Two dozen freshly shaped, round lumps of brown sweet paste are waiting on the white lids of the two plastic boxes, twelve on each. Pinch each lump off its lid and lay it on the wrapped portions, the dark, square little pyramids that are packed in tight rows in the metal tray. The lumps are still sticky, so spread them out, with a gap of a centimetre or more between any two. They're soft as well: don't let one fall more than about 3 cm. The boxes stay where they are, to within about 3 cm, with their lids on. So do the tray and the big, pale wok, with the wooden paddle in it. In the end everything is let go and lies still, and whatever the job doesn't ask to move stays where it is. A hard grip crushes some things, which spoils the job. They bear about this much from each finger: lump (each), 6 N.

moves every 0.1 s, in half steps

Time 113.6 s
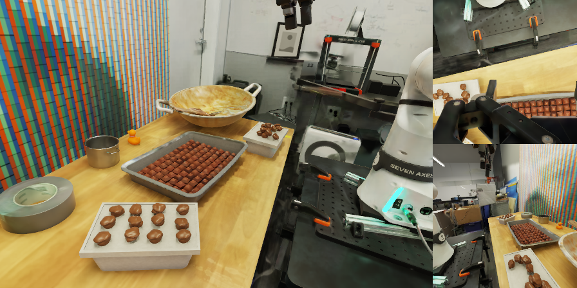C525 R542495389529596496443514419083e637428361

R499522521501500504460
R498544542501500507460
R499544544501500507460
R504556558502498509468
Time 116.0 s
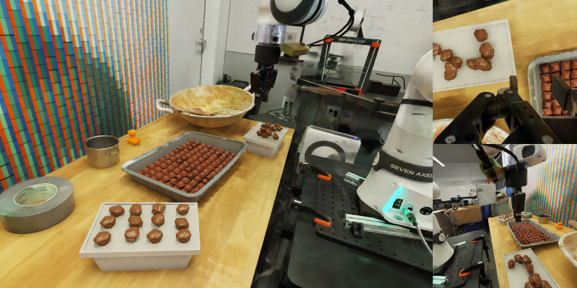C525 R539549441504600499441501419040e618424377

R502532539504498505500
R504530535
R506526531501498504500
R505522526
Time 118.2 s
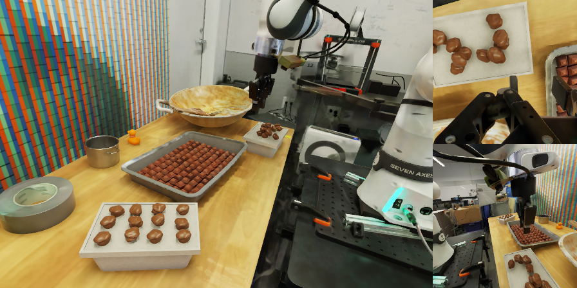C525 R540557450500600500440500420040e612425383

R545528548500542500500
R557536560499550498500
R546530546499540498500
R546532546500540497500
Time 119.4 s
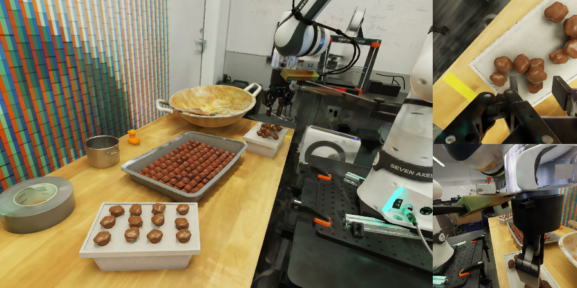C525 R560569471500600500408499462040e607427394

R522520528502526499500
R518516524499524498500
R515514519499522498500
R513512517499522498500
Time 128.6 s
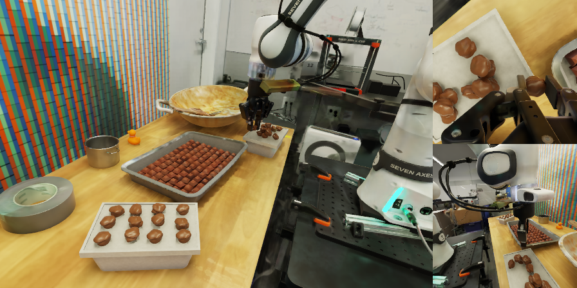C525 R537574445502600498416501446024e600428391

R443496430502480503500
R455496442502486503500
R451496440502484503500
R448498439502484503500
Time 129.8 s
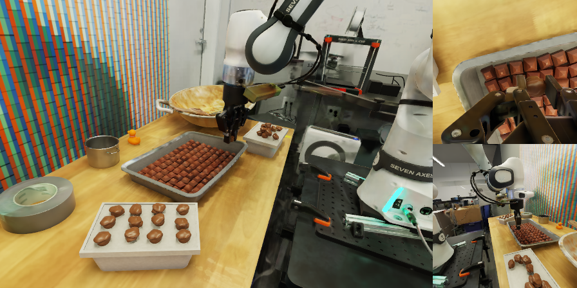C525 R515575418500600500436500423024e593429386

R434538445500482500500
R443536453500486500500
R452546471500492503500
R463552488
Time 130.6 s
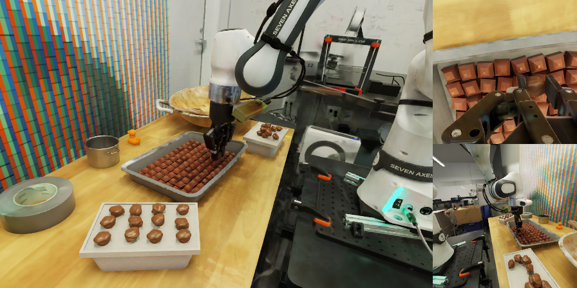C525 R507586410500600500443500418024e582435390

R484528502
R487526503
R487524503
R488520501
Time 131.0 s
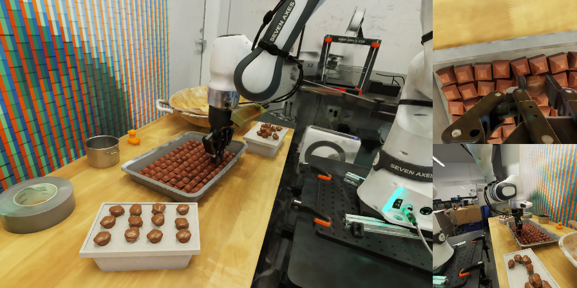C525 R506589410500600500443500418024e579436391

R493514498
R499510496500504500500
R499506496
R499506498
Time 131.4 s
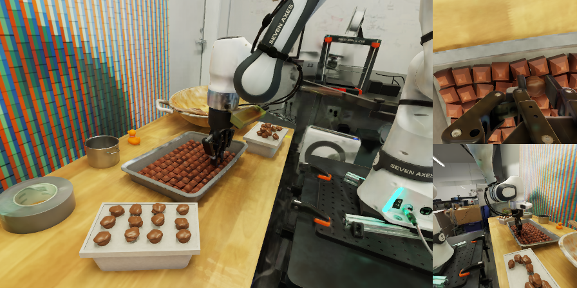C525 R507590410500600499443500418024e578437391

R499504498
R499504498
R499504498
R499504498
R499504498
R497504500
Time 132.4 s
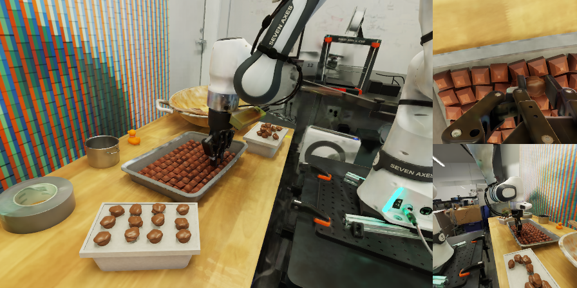C525 R506590410500600499441500419024e578437391

hold
hold
R498500501500498500510
R500500500500498500511
R500500500500498500509
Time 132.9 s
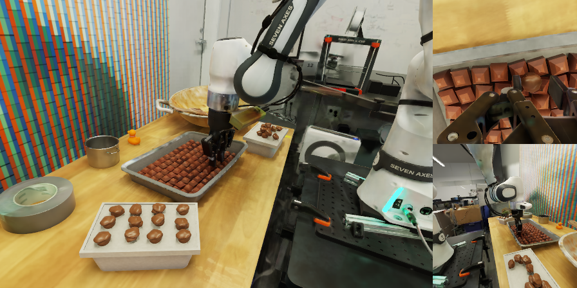C525 R506590410500600500441500419034e578437391

hold
hold
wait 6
R500466500500488500500
R500432500500478500500
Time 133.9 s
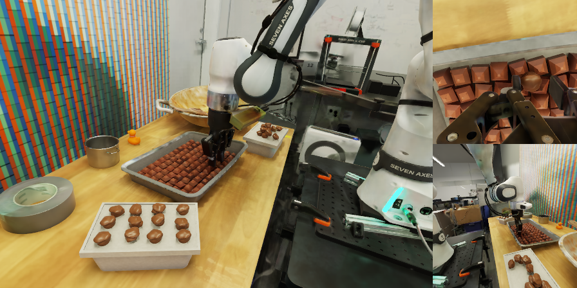C525 R506590410500600500444500417035e579437391

R521402524500468500500
R548380549500464497500
R573396568499468496505
R588422571498472497505
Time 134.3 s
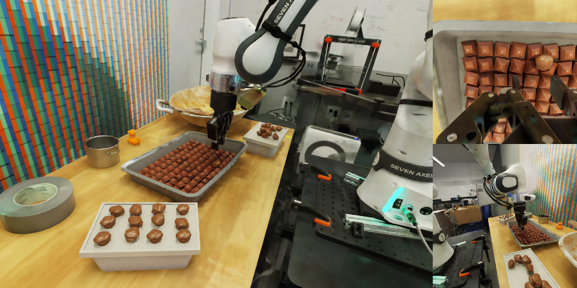C525 R507579417499600501457501410036e586433389

R593450564498476497500
R577472541495482496500
R575480538495484496500
R573480542495482496500
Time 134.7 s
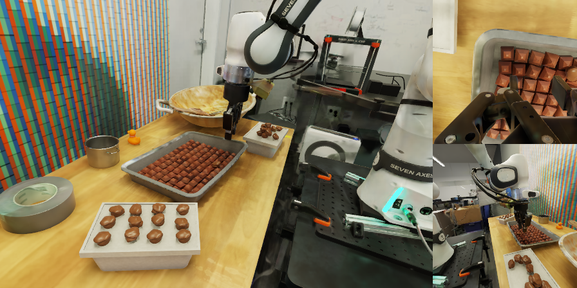C525 R516575427499600502468502405040e593430389

R579478553496480498500
R567476541496484498500
R567474544496484498500
R568474546494482499500
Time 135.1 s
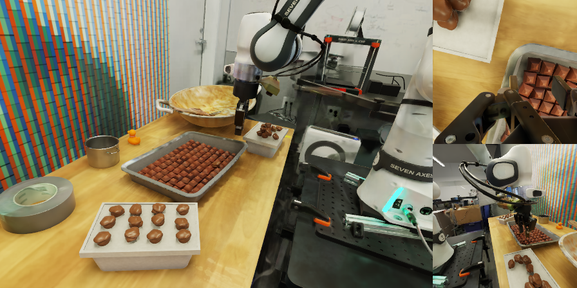C525 R525574438500600502479502402040e597429390

R575472551494480499500
R563474539494484499500
R565474541494484499500
R565474541494482499500
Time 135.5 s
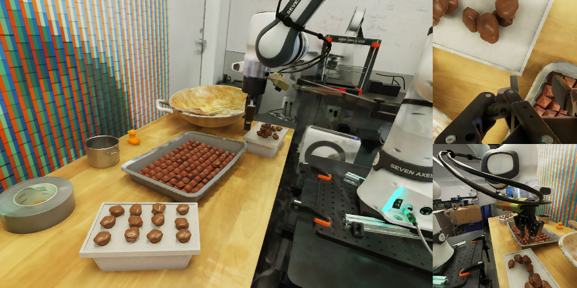C525 R533573447500600502489502401040e599428391

R571474549494480499500
R561476536494484499500
R562478541494484499500
R560478542494482499500
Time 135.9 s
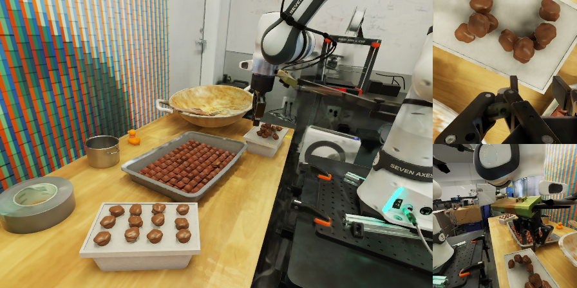C525 R541572456501600502498502400040e602428393

R562478548493480501500
R553478540494484502500
R547484537494486502500
R538490529494488502500
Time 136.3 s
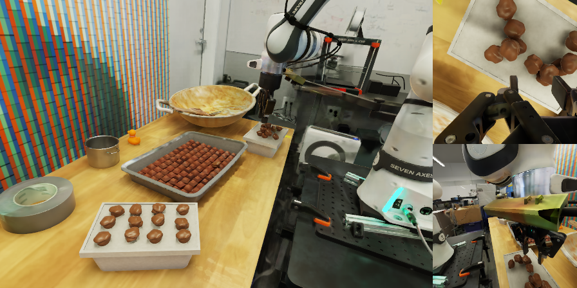C525 R549571464501600503507503400040e603428394

R531494524494488502500
R526498520493490501500
R521500517493492501500
R517502515493494501500
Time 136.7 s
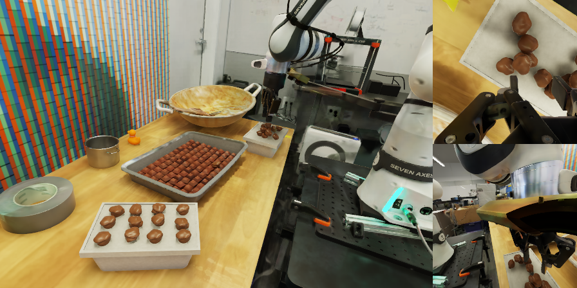C525 R553571468501600503513503401040e604428395

R513502513493496501500
R511502511494498502500
R511502511494498502500
R511502511494498502500
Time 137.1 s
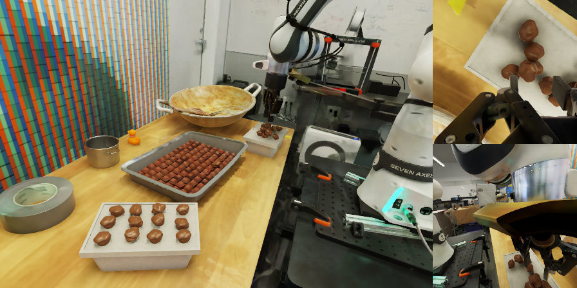C525 R555572470501600502516502401040e603429396

R509502508
R505500506
hold
hold
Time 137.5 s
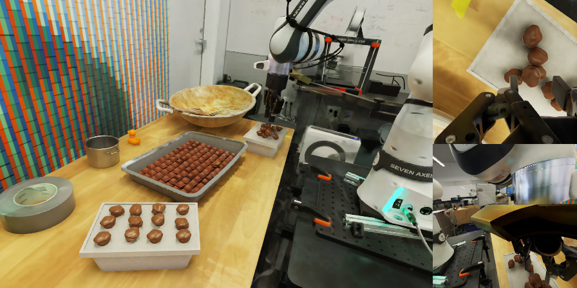C525 R556572471501600502517502401040e603429397

R499496498
R499496498
hold
hold
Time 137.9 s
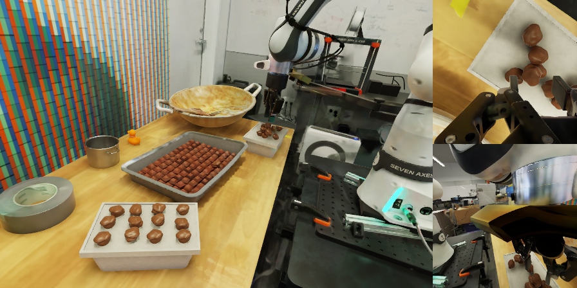C525 R556572471500600501516501401040e603429397

hold
hold
hold
hold
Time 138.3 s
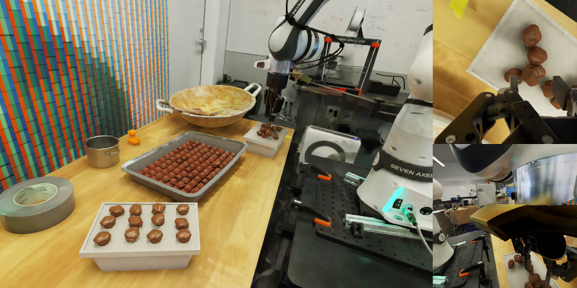C525 R556572471500600500516500401040e603429397

hold
R494514502503500500500
R491530507
R491542507
R491550512
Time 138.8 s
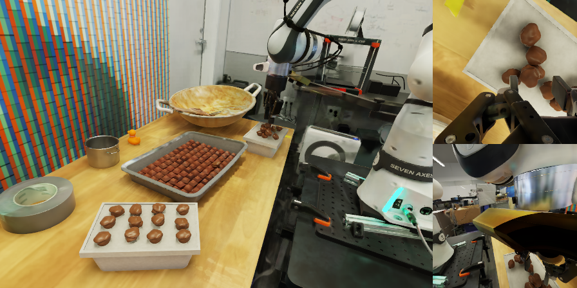C525 R556574470501600499516499401040e602429398

R497540510
R504528505503500500500
R504514505504500502482
R501504507504500502482
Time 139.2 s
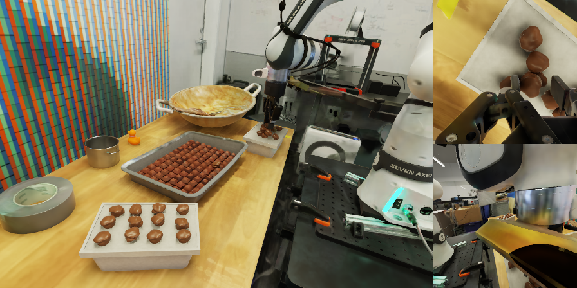C525 R557579470502600498516498401033e599431401

R497500510505500504484
R496500508505500504493
R498500507
R498500507
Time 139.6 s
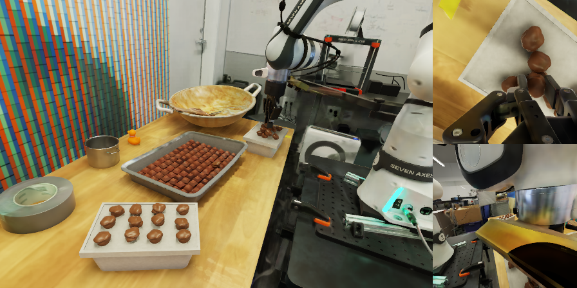C525 R556579471501600498516498401022e599431402

R498500504
hold
hold
R502504496
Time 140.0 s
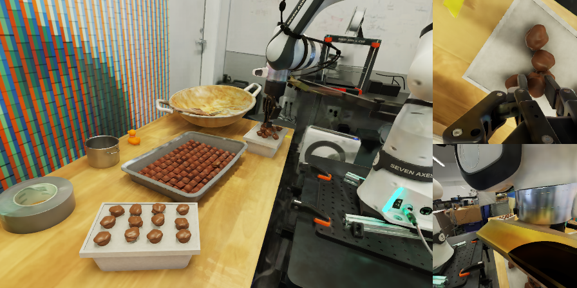C525 R556579471500600500516500401022e599431402

R502502496
R502488499
R500472500
R500452500
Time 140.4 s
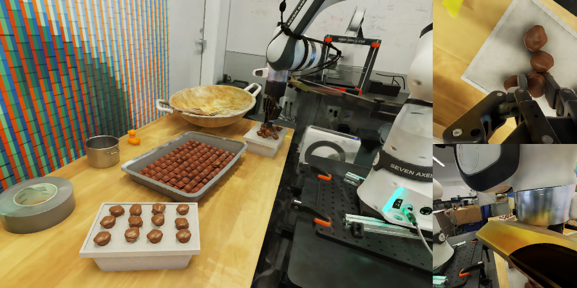C525 R556579471500600500516500401022e600431401

R500432500
R503438498
R506450495
R509466493
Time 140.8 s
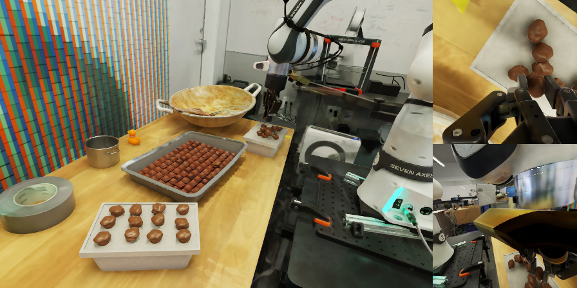C525 R555573472498600502516502401022e602429398

R511478491496500495500
R513486490496498495500
R511486494
R509488498
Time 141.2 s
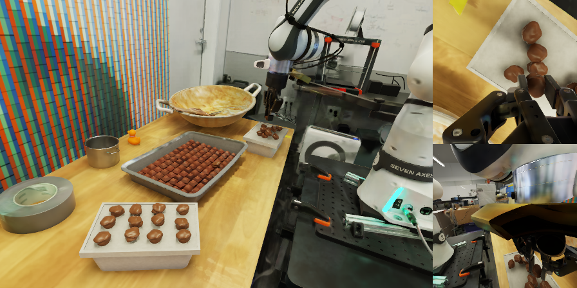C525 R556571471499600500517500401022e604429397

R506492501
R503496500
hold
hold
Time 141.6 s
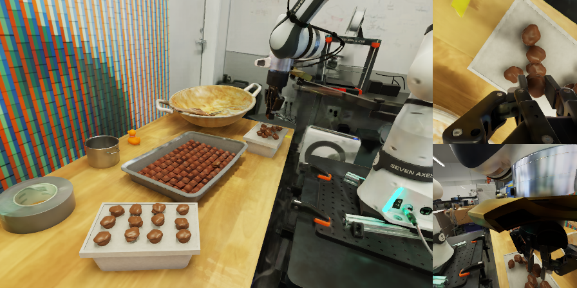C525 R556570471500600500517500402022e604428396

hold
hold
hold
hold
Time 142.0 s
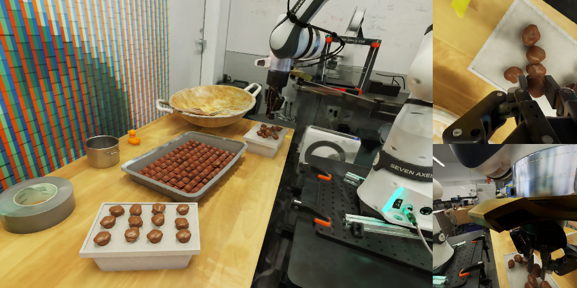C525 R556570471500600500517500401022e604428396

hold
hold
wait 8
R480504480500508500500
R460506458500514500500
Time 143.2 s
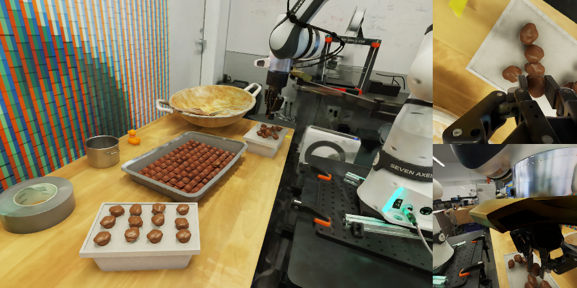C525 R555571470500600500515500401022e604428396

R457506455500514500500
R447506442500514500500
R444506437501514502500
R438504434501516502500
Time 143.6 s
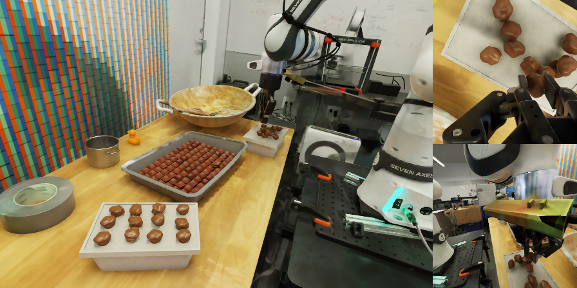C525 R548572461501600498507498400022e602428394

R451502447504512502500
R450502445504512502500
R449502444504512502500
R443502436502514503500
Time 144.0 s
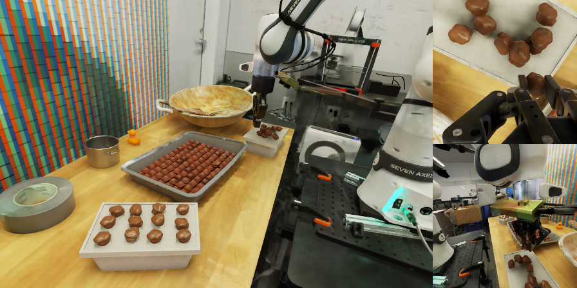C525 R540573452502600499501499400022e600428393

R452500448502512503500
R450500445502512503500
R446502443502514503500
R440504435502514503500
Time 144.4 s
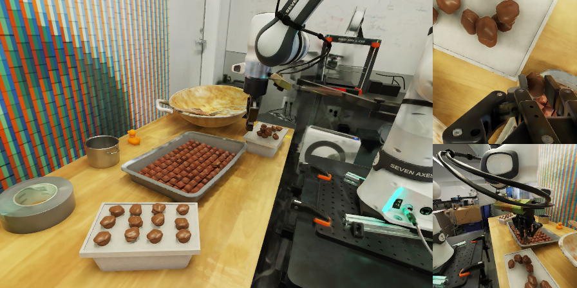C525 R533573444501600499494499400022e599428391

R450504448502510503500
R447506445502512503500
R444508445501514502500
R437510438501516502500
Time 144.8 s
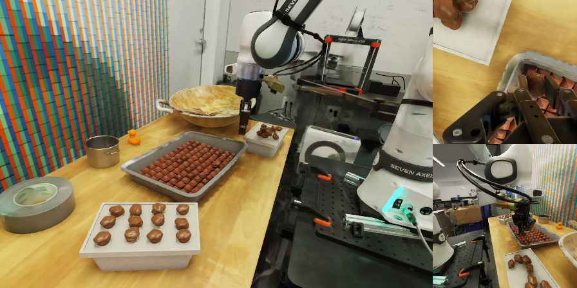C525 R526574434501600499488500401022e597428389

R445510449501512502500
R441520450501512502500
R438532452501512502500
R432540449500514503500
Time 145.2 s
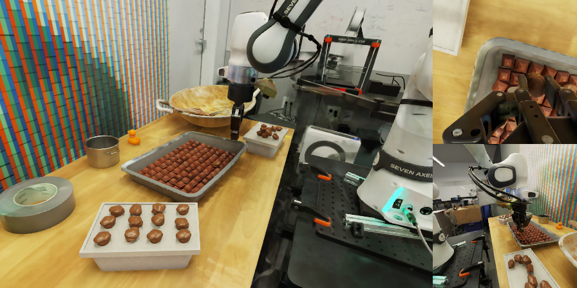C525 R519575426501600500481500402022e594429388

R443536459500512503500
R453546476500508503500
R462550494
R470552503501502504500
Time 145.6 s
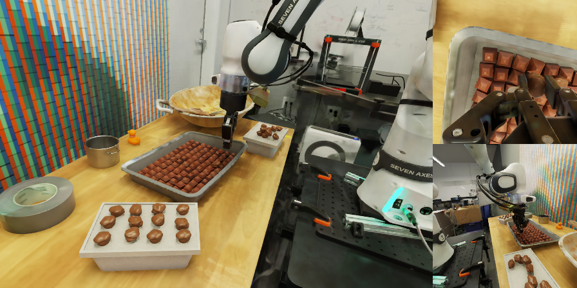C525 R514581421501600500477500403022e588432390

R471552505
R475540504
R478534504
R481528505
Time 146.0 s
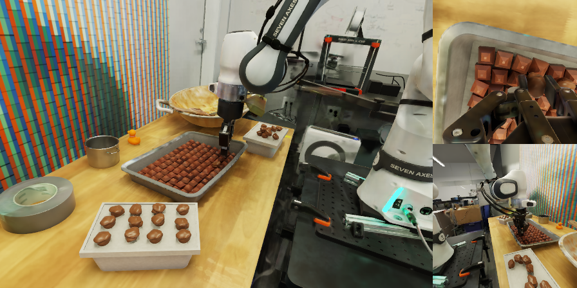C525 R513587421500600500477500403022e584434393

R484524505
R484524505
R486520505
R491516502
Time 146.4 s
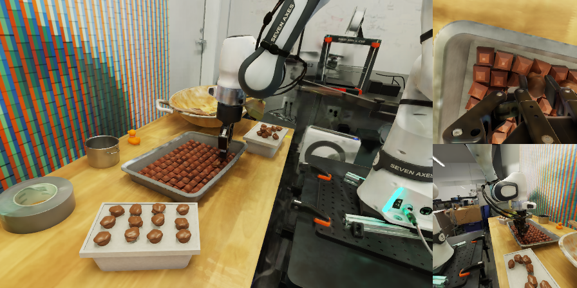C525 R512589421500600500477500403022e582436394

R497510500499500498500
R497506500
R496504501
R496504501
R496504501
R496504501
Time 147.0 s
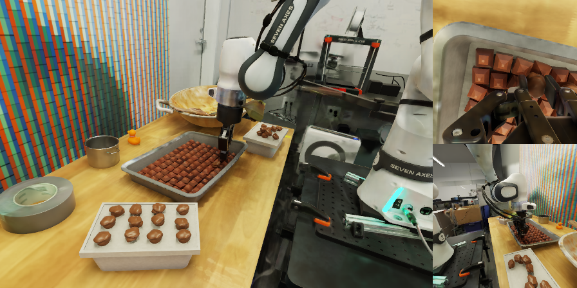C525 R513590421500600500477500403022e581436394

R496504501
R496502501
hold
hold
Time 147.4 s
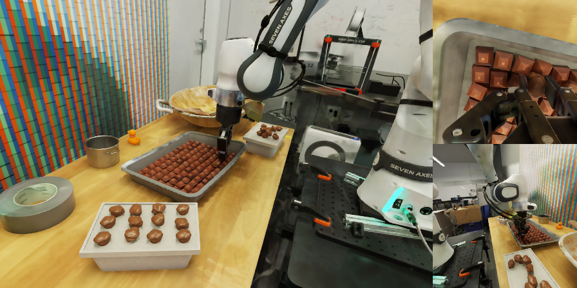C525 R512590421500600500477500403022e580437394

hold
hold
hold
R502498499500500500515
R502498499500500500515
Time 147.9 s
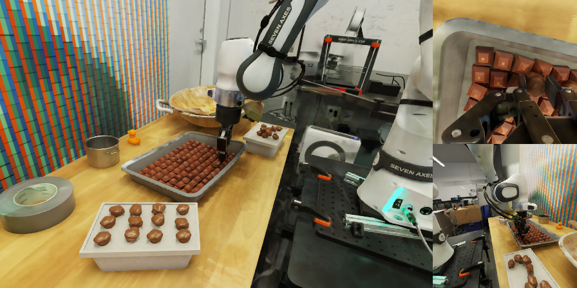C525 R512590421500600500477500403028e580437394

R502498499500500500513
hold
hold
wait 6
R502464499500506500500
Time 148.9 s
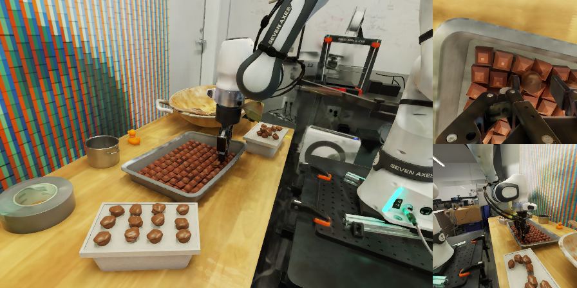C525 R512590421501600500477500403037e581436394

R503428500500512500500
R522402528501518502500
R540384555501522502500
R559408573500522503505
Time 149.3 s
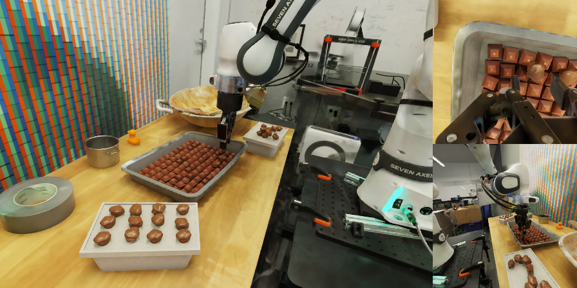C525 R513579425502600501470501405037e588432391

R573440580500520503505
R577472577497516502500
R563492555497510502500
R557498554495508504500
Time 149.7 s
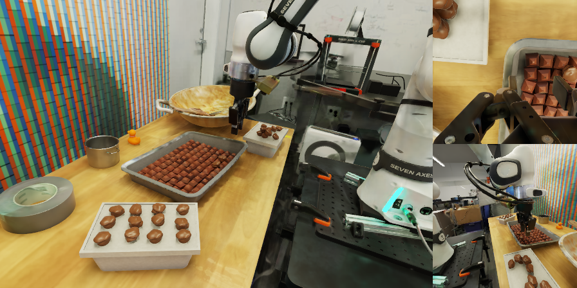C525 R523574437502600501461502408042e595429391

R554496557497508502500
R559492566498510504500
R550490555498508504500
R553490558498508504500
